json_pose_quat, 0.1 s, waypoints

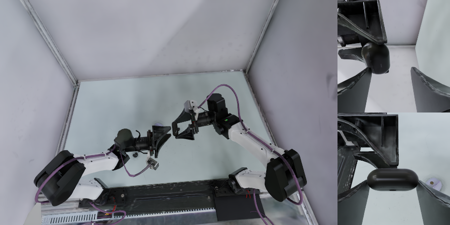R 214 -48 230, -4 98 -18, 100 4 -1, 68. L 205 -11 209, 4 -100 -1, -1 1 -100, 57. Camera -186 2 956, 56 -3 -83, -7 -100 -2
{"right": {"position": [0.214, -0.048, 0.230], "rotation": [0.461, -0.536, -0.552, -0.441], "gripper": 0.068}, "left": {"position": [0.205, -0.011, 0.209], "rotation": [0.010, -0.018, 0.710, -0.704], "gripper": 0.057}}

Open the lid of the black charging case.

{"right": {"rotation": [0.463, -0.535, -0.550, -0.444], "gripper": 0.027}, "left": {"position": [0.205, -0.013, 0.213], "rotation": [0.006, -0.015, 0.705, -0.709]}}
